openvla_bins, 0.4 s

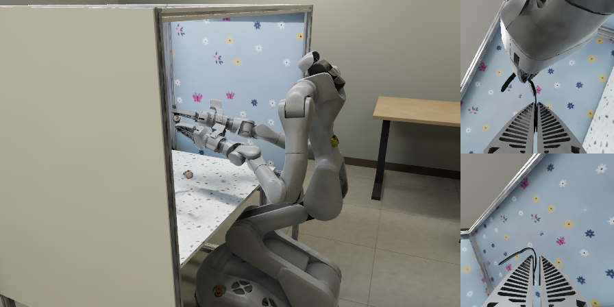R -251 -193 1891, -97 -22 -9, -12 12 99, 10. L -232 -120 1851, -82 -36 44, 7 70 71, 3. Camera 812, 0 -94 -34

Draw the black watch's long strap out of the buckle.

129 129 136 82 131 100 21 128 128 129 138 128 144 0
